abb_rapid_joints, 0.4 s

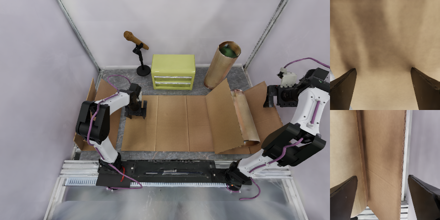R joints -34 99 99 -65 -16 -34, 332 -491 203, 49 1 -87, 6 -100 2, 78. L joints -12 102 63 -40 -2 -13, 310 241 17, 19 0 -98, 4 -100 1, 80. Camera -98 6 853, 49 7 -87, 8 -100 -3
T_ROB_R: MoveAbsJ [-34.3,98.8,98.9,-65.4,-15.9,-33.6], vmax, fine, tool0;
T_ROB_R: g_MoveTo 77.8;
T_ROB_L: MoveAbsJ [-11.7,102.3,63.2,-40.1,-2.4,-13.1], vmax, fine, tool0;
T_ROB_L: g_MoveTo 79.6;

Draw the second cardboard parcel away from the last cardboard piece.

T_ROB_R: MoveAbsJ [-34.2,99.0,99.6,-66.3,-17.6,-34.0], vmax, fine, tool0;
T_ROB_L: MoveAbsJ [-11.7,103.2,62.9,-40.0,-2.4,-13.4], vmax, fine, tool0;
T_ROB_L: g_MoveTo 80.0;
